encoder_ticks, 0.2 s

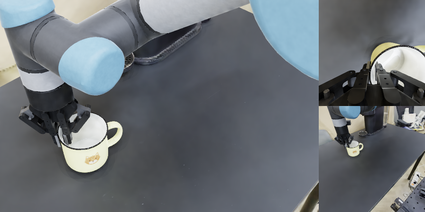R joints -173 -52 90 -128 -90 48, 646 213 72, -1 0 -100, -66 -75 0, 7. Camera 175 400 642, 51 -48 -72, -69 -73 0
78,1457,3077,591,1025,2593,7

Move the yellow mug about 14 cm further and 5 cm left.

78,1462,3079,583,1025,2593,47
